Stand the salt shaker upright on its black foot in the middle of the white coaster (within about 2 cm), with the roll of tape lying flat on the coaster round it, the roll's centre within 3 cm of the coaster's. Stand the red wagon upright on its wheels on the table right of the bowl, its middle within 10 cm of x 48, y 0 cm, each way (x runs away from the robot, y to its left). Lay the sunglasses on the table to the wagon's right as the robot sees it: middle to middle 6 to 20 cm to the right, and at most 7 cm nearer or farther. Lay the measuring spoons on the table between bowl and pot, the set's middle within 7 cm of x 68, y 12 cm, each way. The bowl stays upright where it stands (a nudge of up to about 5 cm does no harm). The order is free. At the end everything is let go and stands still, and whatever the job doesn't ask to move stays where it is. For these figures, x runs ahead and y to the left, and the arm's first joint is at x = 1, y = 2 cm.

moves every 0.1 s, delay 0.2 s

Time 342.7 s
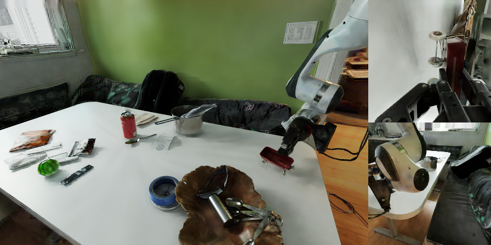C525 R578599373429536440476407472023e628469356

R492495508502502506490
R492494508502502506490
R492494508502502505490
R494495506501502505490
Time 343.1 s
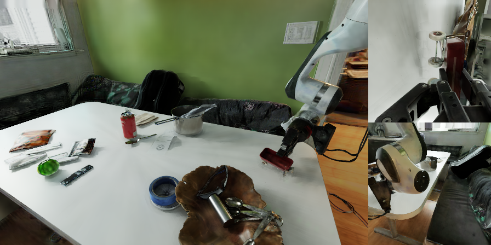C525 R578600374429536440477407472023e628470356

R496497504501501503490
R498499502
hold
hold
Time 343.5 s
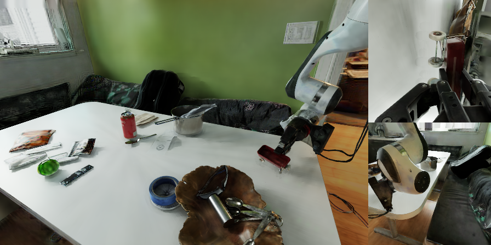C525 R576598375426534441480406471023e629471357

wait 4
R500503499
R500506499
R500508499
R500510500
R501511501501500497514
R502512503502501493512
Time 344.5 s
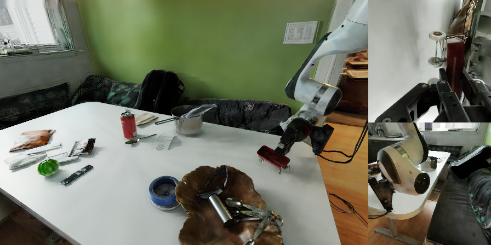C525 R576599375426534441480406471023e629471357

R503515504503501490512
R504517504504501487505
R511513508503501489500
R518508512502500491500
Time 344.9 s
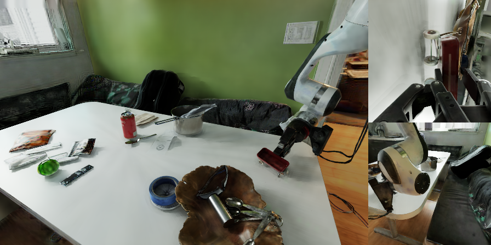C525 R576601376427536442477407470035e629472357

R523496515503500491500
R525486516505500489500
R520467512509500484500
R514450507513500479500
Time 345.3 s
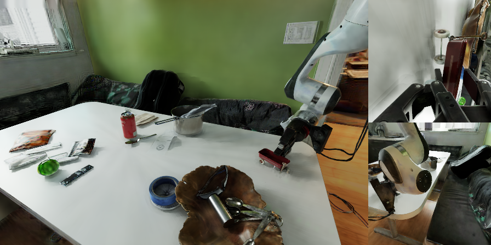C525 R579603379429542444472409468035e628470356

R503446493515498475515
R493446479516497473515
R478462458516493472512
R467477442516489471500
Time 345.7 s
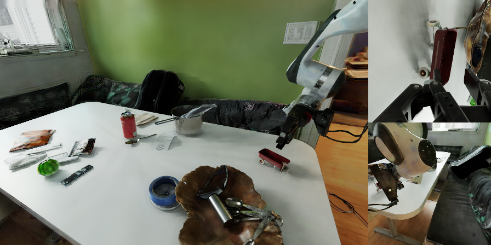C525 R582593385437557448459418459042e627459347

R459491431515487470500
R454499427515486469500
R452501429515486470500
R452501434516486471500
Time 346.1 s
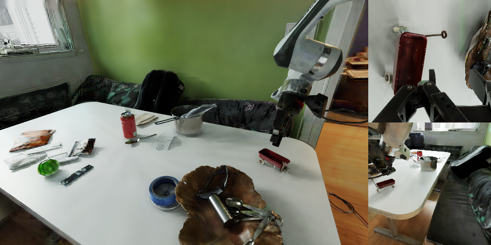C525 R569586370461578451446438443050e622446328

R452501438517486472500
R452501442517486472500
R450501446517486474500
R446501450516487475500
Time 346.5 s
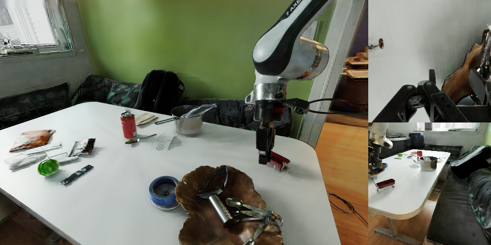C525 R553587348495591458443463427050e615443316

R451503459513489477500
R456505467511491480500
R466507481509494485500
R475507490507496488500
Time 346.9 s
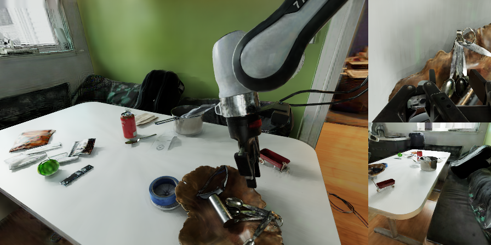C525 R538586329523593472449487415050e605446309

R485505500505498492500
R492503504504499495500
R495501506504500497500
R498499506504500498500
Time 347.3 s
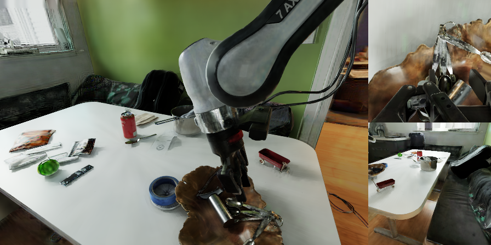C525 R531588324534591478453496412050e597451308

R499498505503500499500
R499498504503500499500
R499498503
R499499501
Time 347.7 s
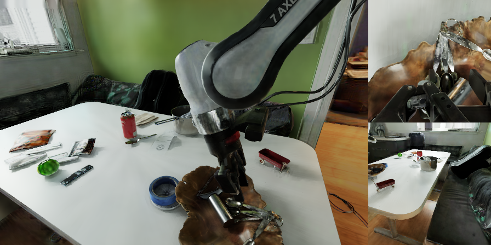C525 R531588325535591479453498412050e596452309

hold
hold
hold
hold
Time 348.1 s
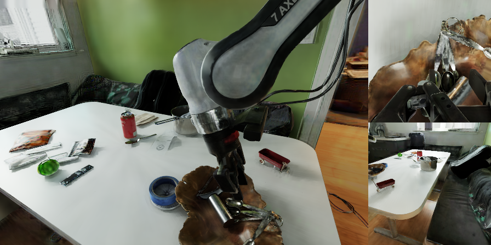C525 R530588325536591480453500412050e596452309

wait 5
R502509499
R504517498
R507527497
R509535496
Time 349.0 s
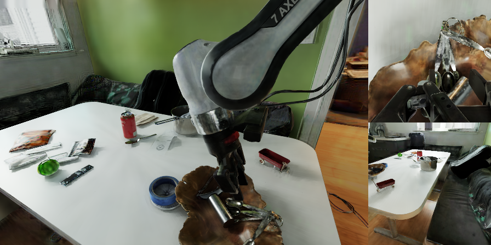C525 R531589325537591480453500412050e595452308

R510535495
R510532495
R508524495
R507517496
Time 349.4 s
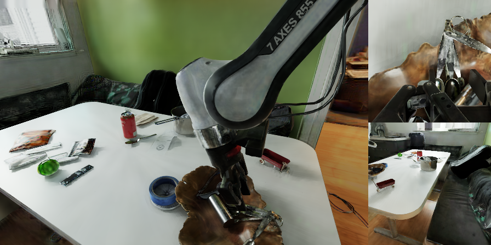C525 R533597324538590480453500412050e592455310

R506512496
R507509497
R507507497
R507506497
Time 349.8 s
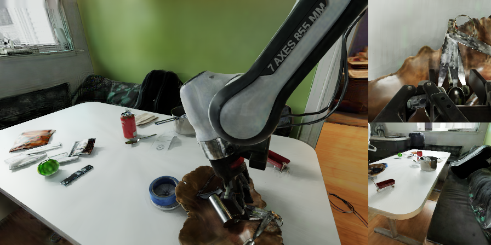C525 R535603323538590480453500412050e591457310

R505505498
R503503498
R502502499
R501501499
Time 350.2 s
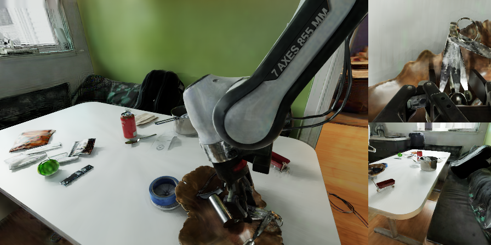C525 R537604322538590480453500412050e590457310

R501501499
R502500499
R503499498
R504499498
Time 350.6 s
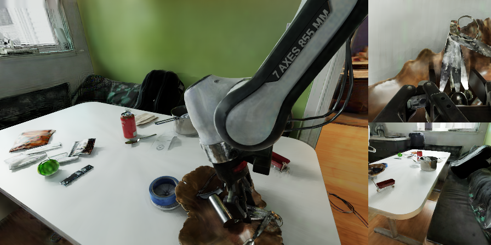C525 R536605322537591480453500412050e591457310

R504499498
R504499498
R503499498
R502500498
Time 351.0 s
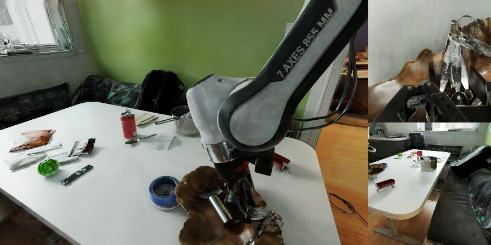C525 R537605322536591481452500412050e591456310

hold
hold
R500500499500500500460
R500500499500500500460
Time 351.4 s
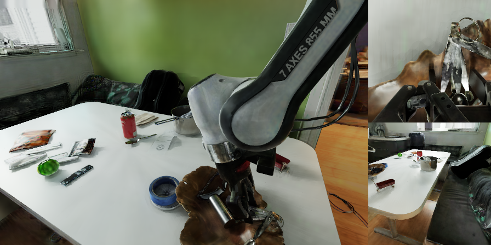C525 R537604322536591481453500412050e591456310

R500500499500500500460
R500501500500500500462
R501501503500501499471
R501502504500501499481
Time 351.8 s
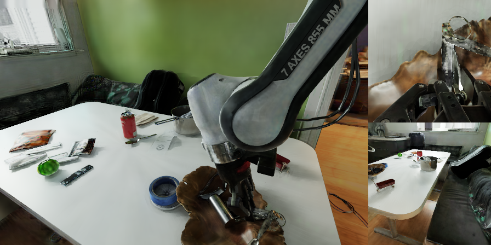C525 R537604321536591481453500412024e592456309

R500501505500501500489
R499501504500501500490
R499501503500501500490
R499501503
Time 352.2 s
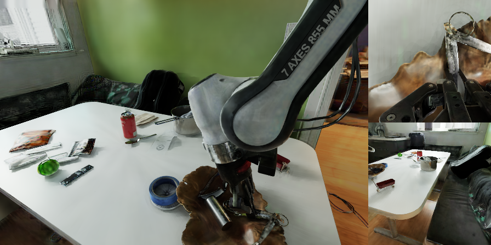C525 R538604321536591480453500412011e592456310

R499501503
R499501502
R499501502
R502492501
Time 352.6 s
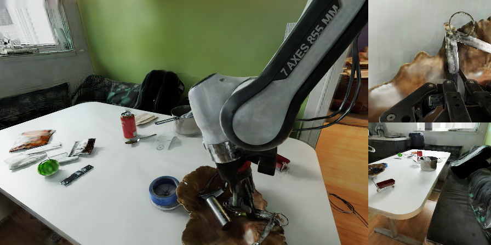C525 R538604321536591480452499412011e592456310

R505482499
R506465498
R506449496
R502434498
R500426501
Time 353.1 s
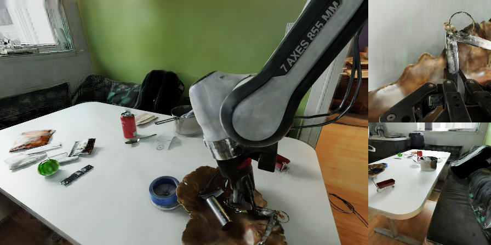C525 R539602322536591480452500412011e593454309

R496437514500492502490
R493451525500486503490
R485471547501478503490
R478486563501473503490
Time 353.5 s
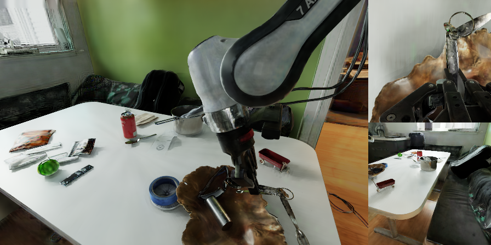C525 R538585325536591480454499411011e601448307

R472495575500470503490
R468500580500469503490
R464503582500468502490
R462504582500468502490
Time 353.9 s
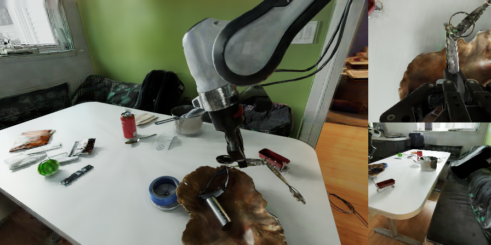C525 R534580344535593490478498403011e601449310

R460503581500468503490
R459503581500468503490
R459504581500467503490
R459505581500467504490
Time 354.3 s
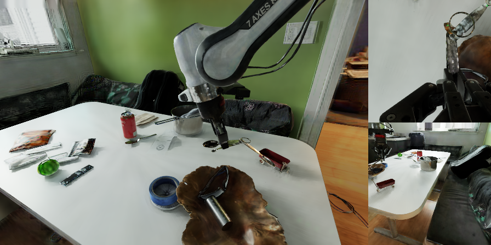C525 R527582369534594501509498400011e595457318

R462516568501472504490
R464526556501476504490
R469539537501484503490
R473547522501490502490
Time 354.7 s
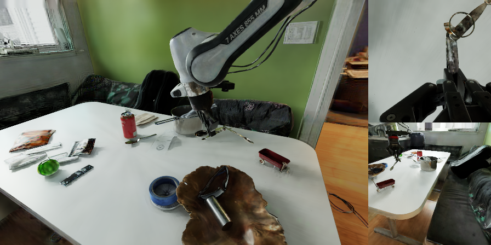C525 R521585391530595510537498407011e591466326

R477544511501494502490
R479538506501496502490
R481527504501497503490
R482518503501498503490
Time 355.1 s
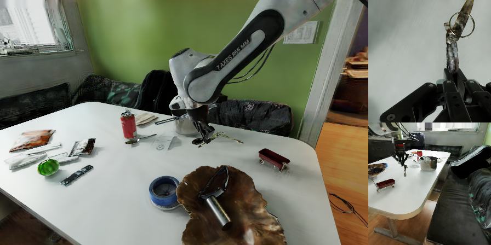C525 R518599398529595512546497411011e586477331

R484511503502498503490
R485507502502498503490
R485503502502498503490
R485502501501499503490
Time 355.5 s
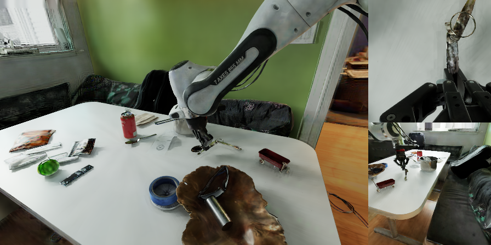C525 R517606399528595512546497411011e584482333

R486501501501499503490
R486500500501499503490
R486500500501499503490
R486499500501499503490
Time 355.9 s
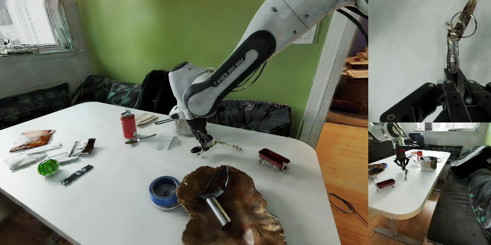C525 R517607399528595512547497412011e584483333

R487500499
R490500498
R494500499
R498500499
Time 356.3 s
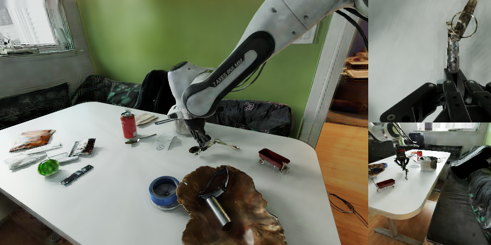C525 R514607399526596513547499412011e584484333

hold
hold
hold
hold
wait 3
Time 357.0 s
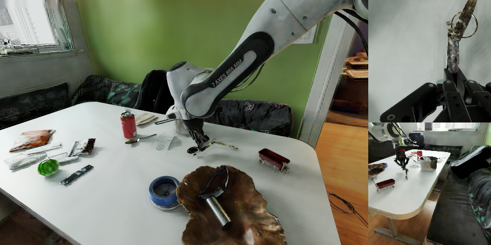C525 R513607399525596513548500412011e584484333

hold
hold
R501502500500500499522
R502505500500500499522
R502505500500500499521
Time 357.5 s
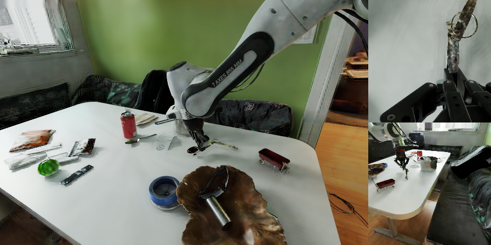C525 R513607399525596513547500412011e584484333

R501504500500500500512
R500492500
R500481501
R500462500
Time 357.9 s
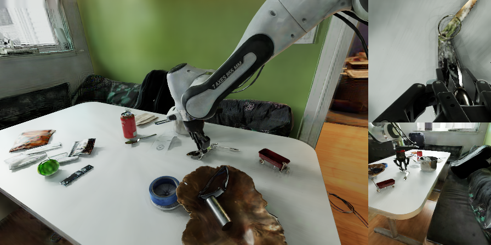C525 R514608399526596513547499412032e584484333

R501444499
R504437492
R507437484
R511452474499506500518
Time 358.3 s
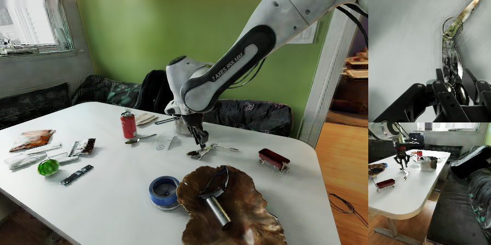C525 R512600401524596515547502412032e585481333

R513468467500513503518
R516483454501521507515
R516492443502527511507
R516497435503531513500
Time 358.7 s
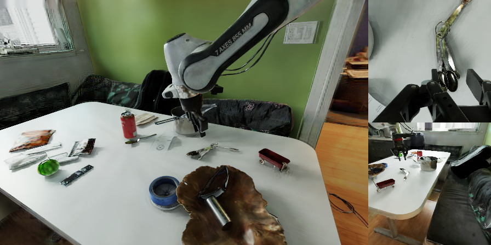C525 R511587397522596515540504409047e588472329

R519497430503533514500
R521496429504534514500
R522495431504534514500
R523494432504535514500
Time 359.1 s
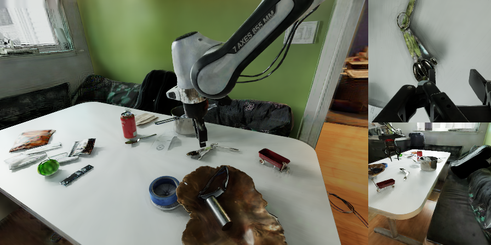C525 R511588381513598513511512401051e592462323

R523494434504535515500
R522494435504535515500
R522494437504535515500
R521494439505534515500
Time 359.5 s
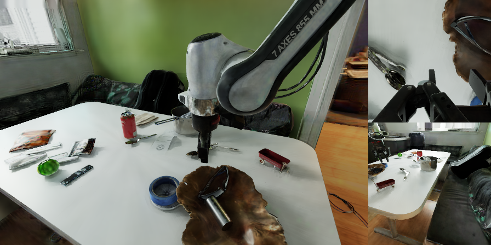C525 R512590361503599515476515404051e596454313

R520494440505534515500
R520494441505534515500
R519494441505535515500
R517494444505534514500
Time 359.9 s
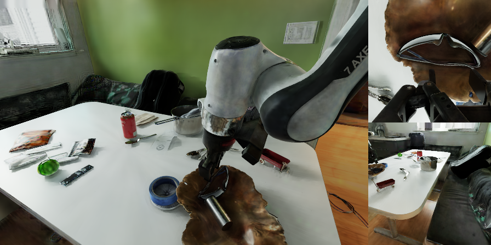C525 R515591342494598521443513419051e599448303

R515494447504533514500
R512494455504529513500
R511494464503525511500
R509493477502519508500
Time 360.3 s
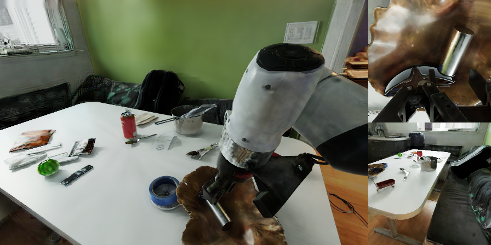C525 R518592324488595529419507442051e601446292

R507493487502514506500
R506492497502509503500
R505491504502506502500
R505492507502504500500
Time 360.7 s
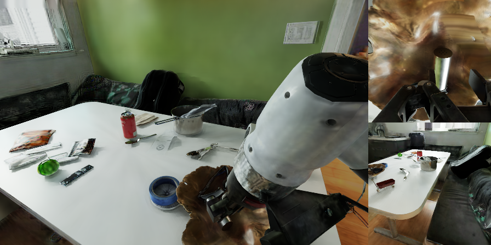C525 R519592314485593533409500458051e601445286

R505492507
R505492506
R505492506
R505492505
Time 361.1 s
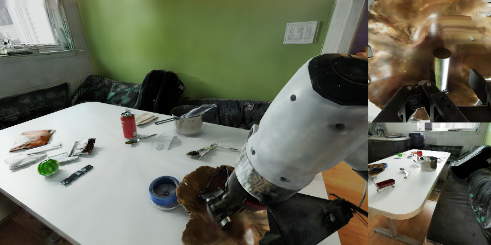C525 R519592314485593533408499461051e602445285

R504494503
R503496501
R502499500
hold
